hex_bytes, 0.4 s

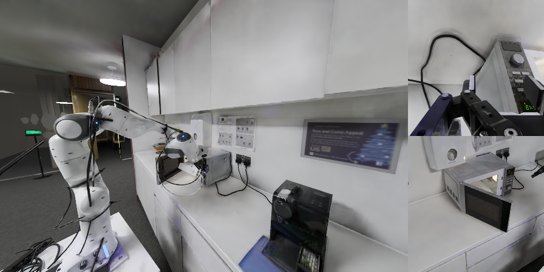R -11 350 783, 28 78 56, -82 -11 57, 62. Camera 562, 0 14 99, 100 1 0

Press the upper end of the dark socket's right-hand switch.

61564988A8115C475F64B
